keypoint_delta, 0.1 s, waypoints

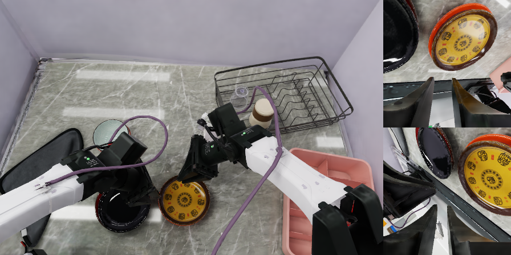R -10 687 244, -71 70 0, 70 71 -4, 16. L -93 717 201, 35 92 17, 82 -39 42, 28. Camera 827, 2 87 49, 100 -2 0

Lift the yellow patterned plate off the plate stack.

R528492488506502532499496526 L500501499498501499497501499
